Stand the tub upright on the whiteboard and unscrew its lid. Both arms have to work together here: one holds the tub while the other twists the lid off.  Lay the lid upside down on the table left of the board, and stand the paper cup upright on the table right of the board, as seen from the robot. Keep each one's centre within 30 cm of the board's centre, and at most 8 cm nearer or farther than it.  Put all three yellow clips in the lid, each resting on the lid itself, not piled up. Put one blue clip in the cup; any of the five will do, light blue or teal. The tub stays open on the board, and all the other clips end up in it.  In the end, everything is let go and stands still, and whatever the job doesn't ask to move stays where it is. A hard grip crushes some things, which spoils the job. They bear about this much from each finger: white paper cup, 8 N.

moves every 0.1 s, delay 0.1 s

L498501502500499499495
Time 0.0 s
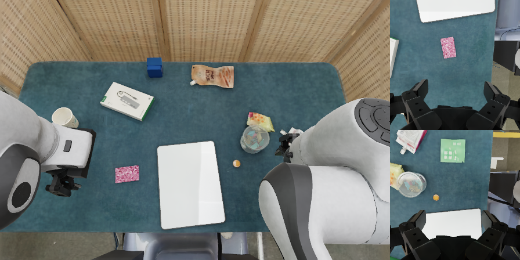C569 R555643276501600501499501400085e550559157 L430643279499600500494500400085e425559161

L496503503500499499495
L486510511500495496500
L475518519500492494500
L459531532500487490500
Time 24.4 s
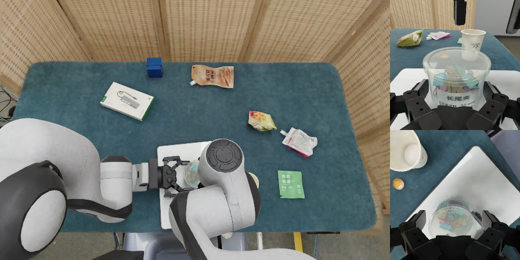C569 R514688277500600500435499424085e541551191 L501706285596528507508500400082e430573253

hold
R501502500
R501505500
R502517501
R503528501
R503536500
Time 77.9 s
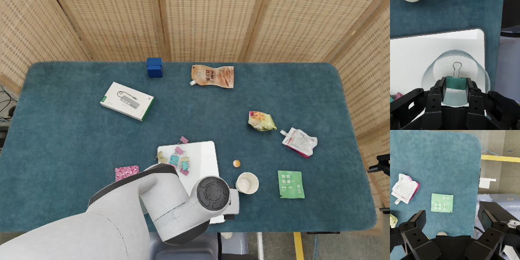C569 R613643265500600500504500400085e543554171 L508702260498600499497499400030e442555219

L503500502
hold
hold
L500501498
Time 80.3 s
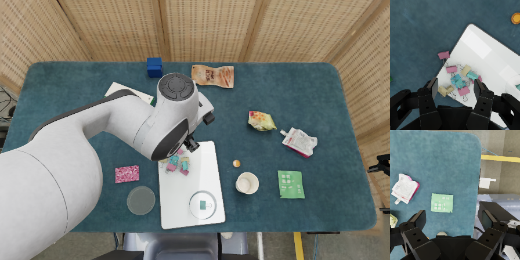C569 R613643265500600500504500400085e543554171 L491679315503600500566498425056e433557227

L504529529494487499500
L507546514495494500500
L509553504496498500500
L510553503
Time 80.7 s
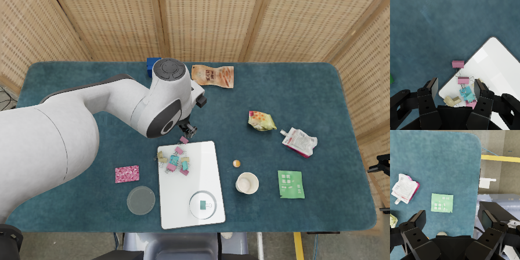C569 R613643265500600500504500400085e543554171 L490690321503600497573495432056e430564241

L508534505
L506516507
L505501509
L504494510
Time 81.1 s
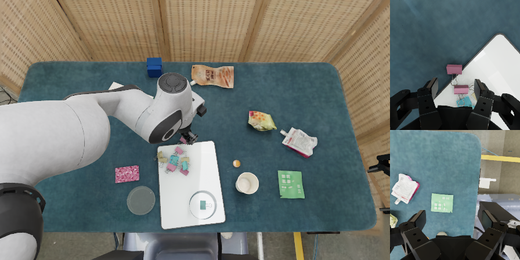C569 R613643265500600500504500400085e543554171 L491701320505600494573493432056e430568248

L504492509
L503494506
L501497502
hold
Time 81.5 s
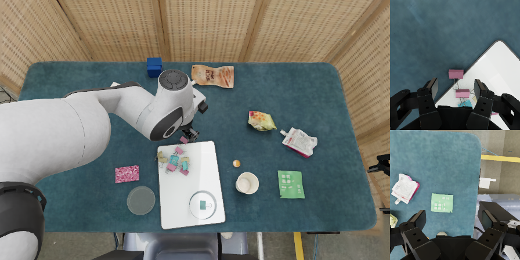C569 R613643265500600500504500400085e543554171 L492698323505600496573494432056e430569248

L499501498
L498501497
L498501497
L499501498
L499500498
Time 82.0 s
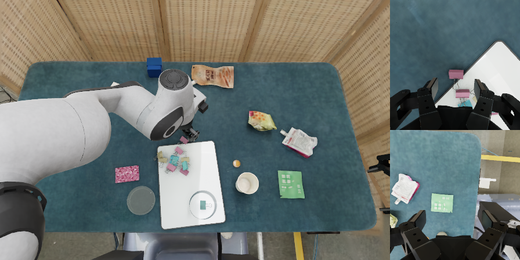C569 R613643265500600500504500400085e543554171 L492699323505600496573494432056e430569248

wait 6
L501502500
L501505500
L501513500501500501500
L502521501
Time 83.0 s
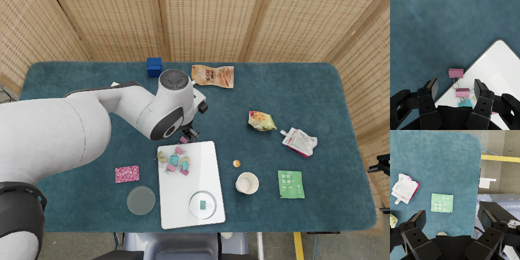C569 R613643265500600500504500400085e543554171 L492699322504600496573494432056e430569249

L502527501
L504529502
L505528504
L505527506
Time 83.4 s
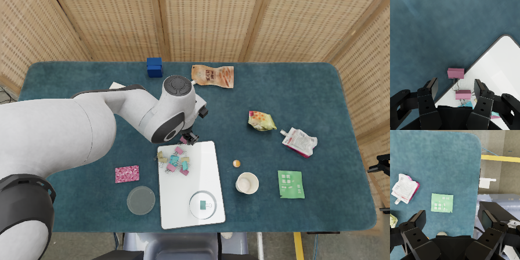C569 R613643265500600500504500400085e543554171 L491706321501600494573495432056e431572252

L505520507502499498500
L505514507502499498500
L505507508502499498500
L505504508503500498500
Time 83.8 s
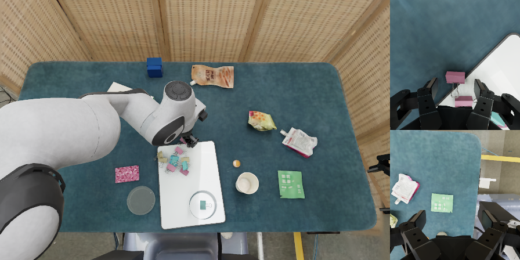C569 R613643265500600500504500400085e543554171 L491711320501600494574495433056e432574254

L505502508503500498500
L504502507503500498500
L503503505502500498460
L502503503501500498460
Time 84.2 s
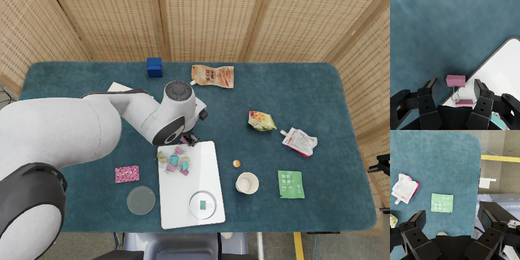C569 R613643265500600500504500400085e543554171 L492711322503600496574495433052e432574255

L501502501500500499460
L501501500500500500460
L500500500500500500467
L500500500500500500471
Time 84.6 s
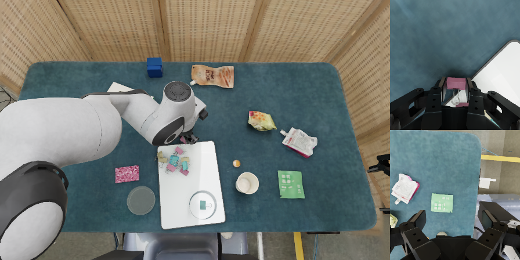C569 R613643265500600500504500400085e543554171 L493711322503600496574495433029e432575255

L500500500500500500471
L500500500500500500471
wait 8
L500499504
L499498508
L499497515
L499497519
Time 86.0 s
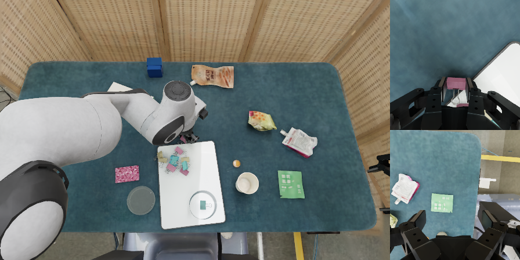C569 R613643265500600500504500400085e543554171 L493711324504600497574495433029e432575256

L499497520
L498498518
L499479507498502501490
L500459498498503502490
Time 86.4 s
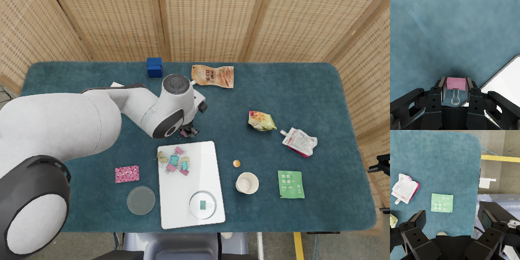C569 R613643265500600500504500400085e543554171 L493710330505600499575496434029e432575256

L504434476498503502490
L507413455498503502490
L508426426498502503490
L506449403499502504490
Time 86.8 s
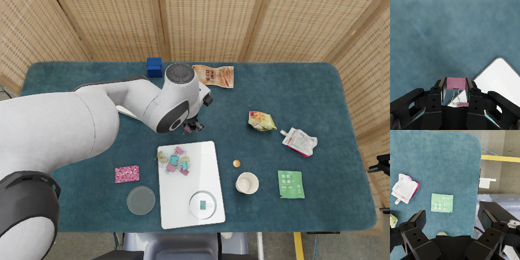C569 R613643265500600500504500400085e543554171 L499692326507600499575494434029e433569247

L505476383499502505490
L504493374499502506490
L503499377501500505490
L502499383503499505490
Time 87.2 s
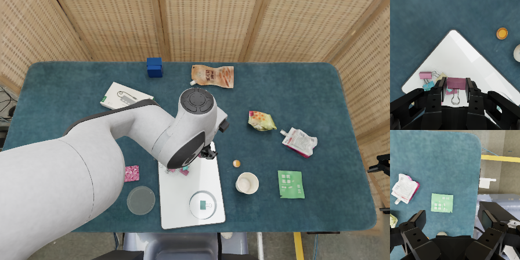C569 R613643265500600500504500400085e543554171 L508686293505600495573493432029e438557225

L498498400505499505490
L494497415506499506490
L489498442506498505490
L487499462505497504490
